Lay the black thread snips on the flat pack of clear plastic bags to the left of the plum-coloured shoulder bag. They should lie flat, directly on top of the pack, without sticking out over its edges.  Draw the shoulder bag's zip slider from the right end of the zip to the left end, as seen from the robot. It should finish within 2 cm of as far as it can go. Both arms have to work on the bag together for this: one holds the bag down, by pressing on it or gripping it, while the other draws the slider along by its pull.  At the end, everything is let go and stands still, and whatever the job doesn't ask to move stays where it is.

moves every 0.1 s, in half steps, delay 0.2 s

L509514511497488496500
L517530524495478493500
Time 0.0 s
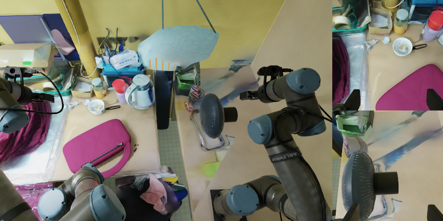C557 R599666379499588548600500503088 L372669371502588547600498501087

L532558546488456486493
L541576560486444482493
L552590571483432478488
L552592571483432478495
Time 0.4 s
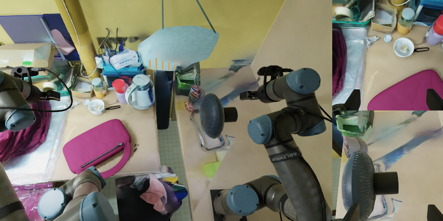C557 R599666379499588548600500503088 L376675377499590543598493519084

L553592573481430477490
L551592573481432477495
L553590575480430479490
L553590575482430480494
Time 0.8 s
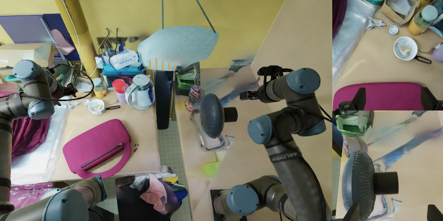C557 R599666379499588548600500503088 L385692389496595530579484559073

L553590575482430480490
L553590573483430478495
L555590575481430477490
L555590575483430478494
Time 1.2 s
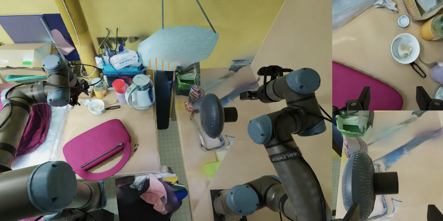C557 R599666379499588548600500503088 L395709403498598518543485589062

L553592575483430478489
L552592571483430478494
L546596566484444482492
L540600564490460487500
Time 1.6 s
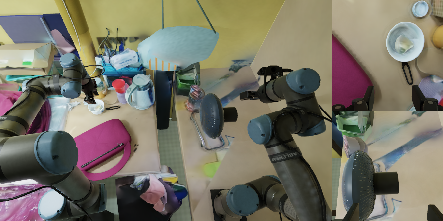C557 R599666379499588548600500503088 L405725416507599507499493600051

L529608556495482493500
L524614551498492498500
L515594538
L511570528
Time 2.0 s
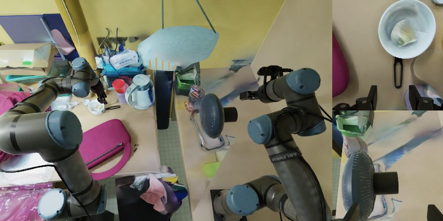C557 R599666379499588548600500503088 L412744427514599503476500597046

L504532515
L501512506
hold
hold
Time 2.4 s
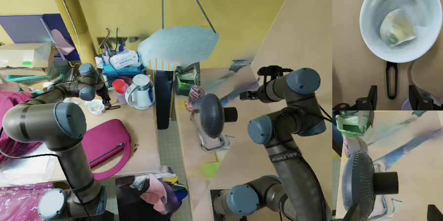C557 R599666379499588548600500503088 L413756431514599503475500597046

hold
L500520500
L500540500
L502558498
L502558498
L502550498
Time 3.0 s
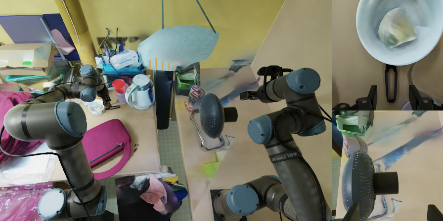C557 R599666379499588548600500503088 L413760431514599503475500597046

L500544498
L500526498
L500514498
hold
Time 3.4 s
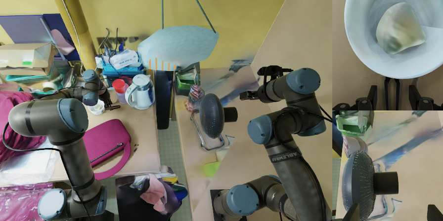C557 R599666379499588548600500503088 L414768431514599503475500597046

hold
L500508500
L500514500
L500514500500500500494
L500508500500500500494
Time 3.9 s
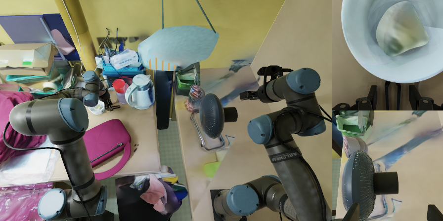C557 R599666379499588548600500503088 L414769431514599503475500597046

L500502500500500500460
L500500500500500500460
L500500500500500500462
L500500498500500500477
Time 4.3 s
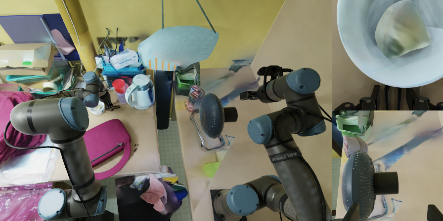C557 R599666379499588548600500503088 L414771431514599503475500597031

L500500498500500500483
L500500498500500500484
L508490481498500500484
L518482466
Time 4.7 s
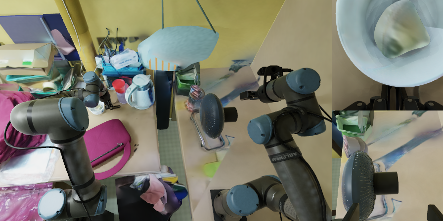C557 R599666379499588548600500503088 L414771431513599504475500597017

L519458448
L513440443
L493422431
L476418422
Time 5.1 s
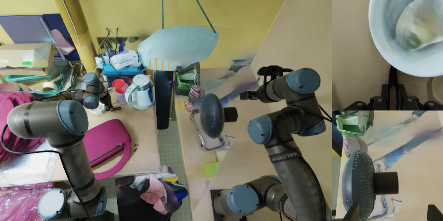C557 R599666379499588548600500503088 L416767425514599503475501597017

L447420413
L429424408
L412440402
L408452402
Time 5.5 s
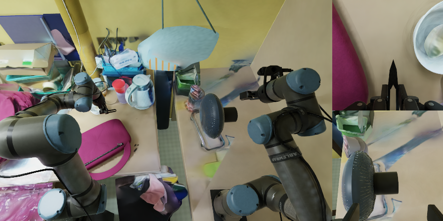C557 R599666379499588548600500503088 L411753411514599503475501597017

L400474399502502500490
L398486400
L394498400500504500490
L393500402
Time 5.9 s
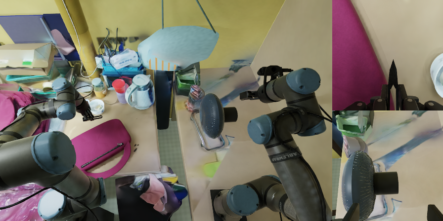C557 R599666379499588548600500503088 L394745393514599503476500597017

L393500402500504500490
L396500400
L396500400502504500490
L394502400
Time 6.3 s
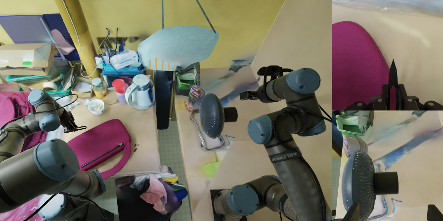C557 R599666379499588548600500503088 L374745375514599503478500597017

L393502402500504500490
L394502400
L395506402500504500490
L395510402
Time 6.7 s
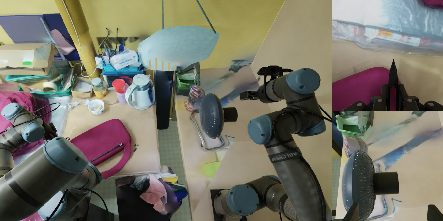C557 R599666379499588548600500503088 L355746357514599503480500598017

L406528416
L415542427
L424562444
L428570449
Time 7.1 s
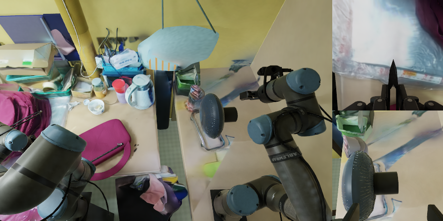C557 R599666379499588548600500503088 L337749340514599503481500598017

L452572466
L471566478
L489550493
L495538495
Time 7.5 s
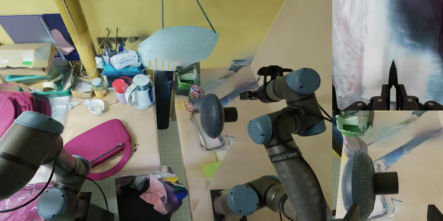C557 R599666379499588548600500503088 L325761332514599503481500598017

L500518498
L502510498
hold
hold
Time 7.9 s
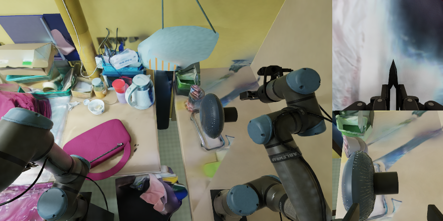C557 R599666379499588548600500503088 L324767331513599503481500598017

hold
hold
R480504501 L502500498500502500520
R460508501 L502500498500502500520
R421518502500500500490 L502500498500502500520
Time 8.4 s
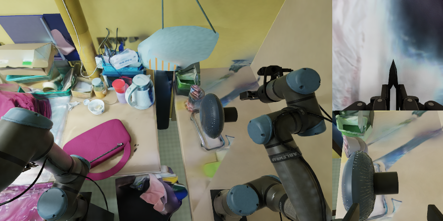C557 R599666379499588548600500503088 L324767331513599503481500598017

R399524503500500500490 L502500500500500500511
R371530504500500500481 L506476501
R358532504500500500490 L510452503
R350534505500500500482 L519410506
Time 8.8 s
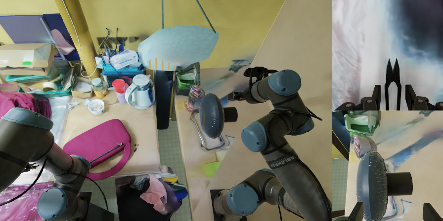C557 R584669379498588548600500503079 L325767331514599503482500598037

R348536505500500500490 L529386508
R350538505500500498482 L568390517500496502500
R350538505500500500490 L600410525500490502500
R352544506500500500482 L631452533498486504500
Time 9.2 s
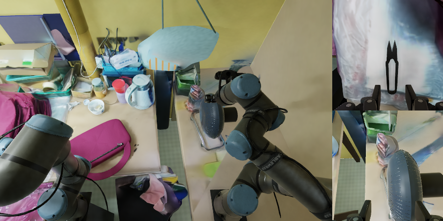C557 R557675380498588548600500503060 L329751332514599503482500598037

R352546504500500500490 L641478534497484506500
R355556500489506509485 L647500535497484506500
R357560498475514519493 L647500535499484506500
R359568496464520530488 L647500535499486504500
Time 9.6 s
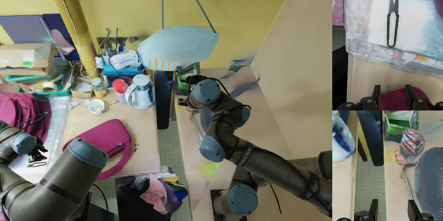C557 R530684381499588547600500503042 L352743337511599502473501596037

R362574495462520531493 L649500535499486504500
R366580493462520531488 L647502535498484504500
R368582493462520531493 L647502535497484506500
R370584494462520531489 L647502533497484506500
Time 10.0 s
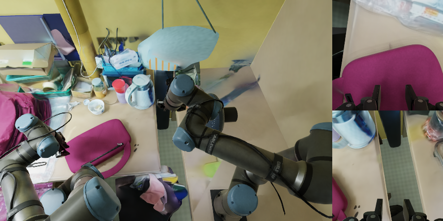C557 R505697380487595529598516490030 L379743344508600502464501593037

R370586494462520531494 L645500534499486506500
R370586492462520531489 L645500534499484506500
R368584493462522531493 L647500537499484506500
R370584494462522531489 L643500534498484504500
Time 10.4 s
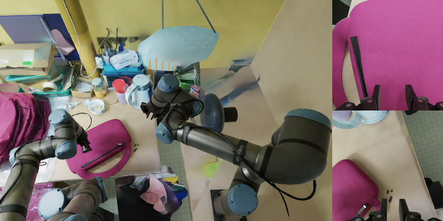C557 R481712378471595508591530472019 L405743350504600501455501589037

R370584494462520531494 L637500533499486504500
R370586494462520531488 L610500526499490504500
R370586496460520533493 L586498521499492504500
R389586502473516523493 L543498511
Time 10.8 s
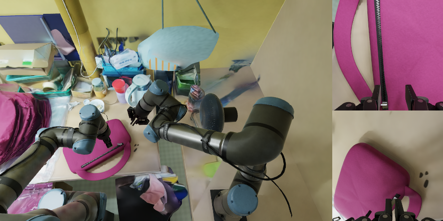C557 R457728377452587491579538452008 L431744355501600500447500585037

R408584509484508512500 L519498506
R438566508
R457550509
R481524504
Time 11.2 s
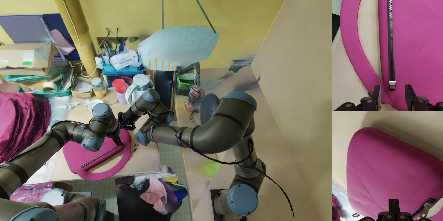C557 R438743377440578482570539440000 L439744357500600500445500583037

R492510503
R498500502
hold
R498514500 L500512500
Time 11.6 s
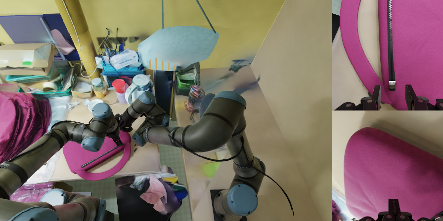C557 R434748378440578482570539440000 L439744357500600500445500583037

R498530498 L500524500
R498536498 L498534498500498500500
R500530498500498500500 L498534498
R502522498 L500532498
R502518498 L500530498
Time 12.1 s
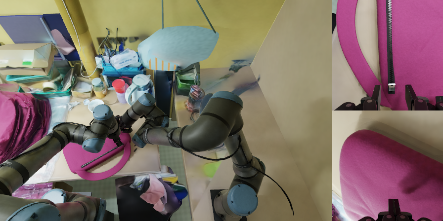C557 R433752377440578482570539440000 L439747358500600500444500583037

R502516500 L501526496
R502516500 L501524496
R502512500 L500514498
R502508500 L500508498
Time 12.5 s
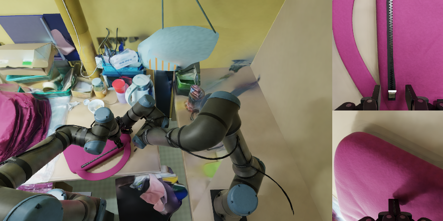C557 R433755377440578481570540440000 L439752358500600500444500583037

R502504500
R502504500
hold
hold
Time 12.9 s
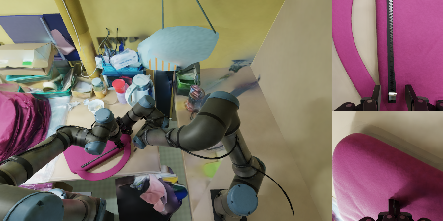C557 R433756377440578481570540440000 L439753357500600500444500583037

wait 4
L500500500500500500464
L500498500500500500464
L500498500500500500466
L500498500500500500481
L500498500500500500490
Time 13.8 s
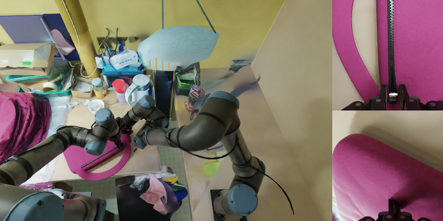C557 R433756377440578481570539440000 L439754357500600500444500583015

L500498500500500500490
L481498488500500500490
L463498475
L433500455
L420500446
